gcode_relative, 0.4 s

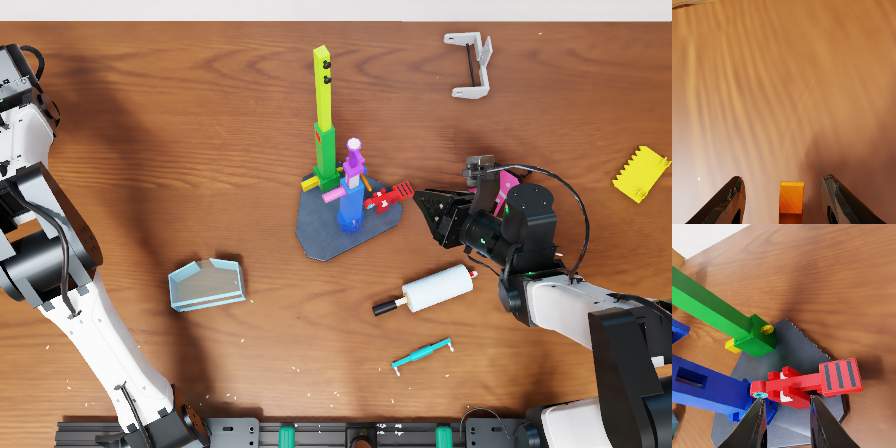R 357 -99 104, 64 66 -40, 35 -71 -61, 19. L 480 598 68, 17 70 -70, 97 -24 0, 35. Camera 29 36 909, 33 0 -94, 0 -100 0

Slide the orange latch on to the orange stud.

T1 G91 G1 X0.0 Y0.0 Z0.0 A0.0 B0.0 C0.0 S18.1
T2 G91 G1 X0.1 Y-0.1 Z-0.7 A-0.3 B-0.2 C-0.1 S35.5
